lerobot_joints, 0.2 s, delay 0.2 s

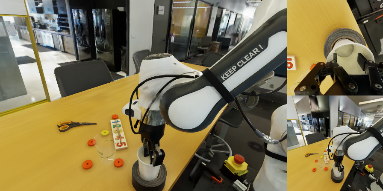R joints 20 -19 6 -160 4 140 -40, 328 160 97, -3 0 -100, -88 47 2, 52. Camera 112 459 516, 59 -68 -44, -74 -67 5
{"j1.pos": 19.9, "j2.pos": -19.2, "j3.pos": 6.2, "j4.pos": -159.7, "j5.pos": 3.6, "j6.pos": 140.1, "j7.pos": -39.5, "grip.pos": 59}

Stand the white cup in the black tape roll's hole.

{"j1.pos": 19.7, "j2.pos": -19.4, "j3.pos": 6.7, "j4.pos": -161.6, "j5.pos": 3.2, "j6.pos": 143.0, "j7.pos": -39.0, "grip.pos": 59}
